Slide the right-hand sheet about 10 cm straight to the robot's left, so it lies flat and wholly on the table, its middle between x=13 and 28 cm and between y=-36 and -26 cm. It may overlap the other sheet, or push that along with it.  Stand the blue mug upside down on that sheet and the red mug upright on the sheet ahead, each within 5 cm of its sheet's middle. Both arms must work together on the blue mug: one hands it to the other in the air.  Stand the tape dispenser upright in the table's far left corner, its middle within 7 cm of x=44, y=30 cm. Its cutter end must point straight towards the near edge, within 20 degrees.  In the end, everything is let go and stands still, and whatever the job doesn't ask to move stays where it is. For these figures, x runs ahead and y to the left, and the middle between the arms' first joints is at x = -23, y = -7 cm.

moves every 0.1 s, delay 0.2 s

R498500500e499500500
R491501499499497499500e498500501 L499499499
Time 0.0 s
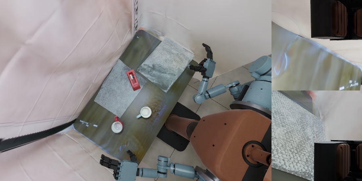C582 R607722337434562542445498417144e668717289 L476720174474596514405477480147e600699154

R481501499499494498500e496500503 L499499499
R473501499500491498500e493501504
R464501498500488497500e491501506
R457500496501487496500e488501507
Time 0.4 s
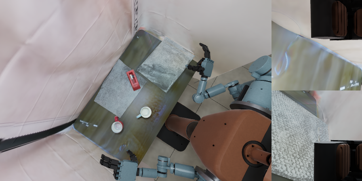C582 R600722337432564536452499413144e666717290 L476721174475596514405478480147e600699154

R450498494502485496500e485500509
R446498491502483494500e485500510
R442497487503481493500e484499511
R439496484504480493500e482498513
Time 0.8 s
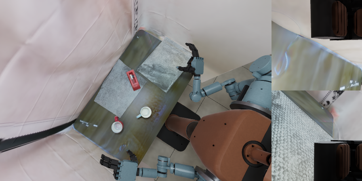C582 R578722335431569523473505404144e660717294 L476721174475596514405478480147e600699154

R438496480506479491500e480497514
R437496476508478489500e479496514
R439497472509478489500e478495514
R442497469511478489500e477493514
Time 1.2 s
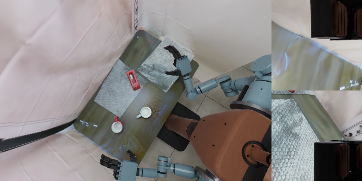C582 R550720326437577508507515401144e651716300 L476721174475596514405478480147e600699154

R444498467513478487500e477492515
R449501467514478486500e477491515
R454503467515479486500e477489515
R459506468517480486500e477488514
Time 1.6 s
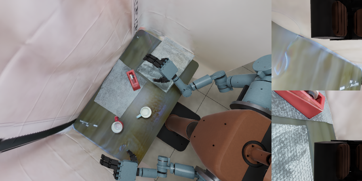C582 R526720312451587505543529414144e641713306 L476721174475596514405478480147e600699154

R465508471518481486500e478487514
R470510475518482485500e478486514
R475512479518483486500e480485513
R480513483519485486500e480484512
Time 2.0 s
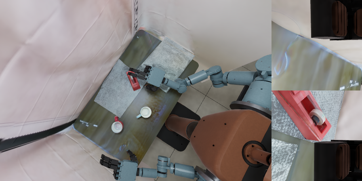C582 R510723300469593519572536441144e631707313 L476721174475596514405478480147e600699154

R484514488519486486500e482484511
R487514492518487487500e483484510
R491513498518488488500e485484510
R494513501517489488500e487485509
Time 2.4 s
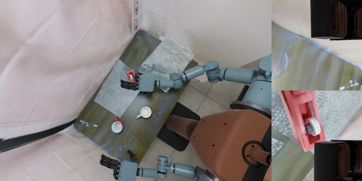C582 R502729295482589542590532470144e623700318 L476721174475596514405478480147e600699154

R496511505516491488500e488485508
R498510506514492489500e489486507
R500509507513493491500e491487506
R501507508511494492500e492489505
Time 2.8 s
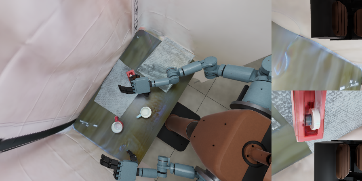C582 R500734297489579561597521491144e617693321 L476721174475596514405478480147e600699154

R501506507509495493500e494491503
R501504506508497495500e495493502
R501503504505498496500e497495501
R502504500501499497500e498496501
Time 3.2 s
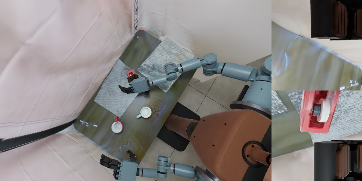C582 R500736302491568573599512501144e614689323 L476721174475596514405478480147e600699154

R502503498e499499500
R502503497
R501502497
R501502497
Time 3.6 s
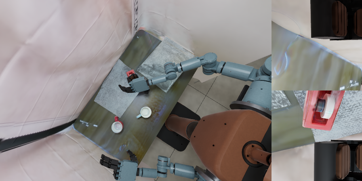C582 R500736302492567574600510502144e613688324 L476721174475596514405478480147e600699154

R502503497
R501502498
hold
hold
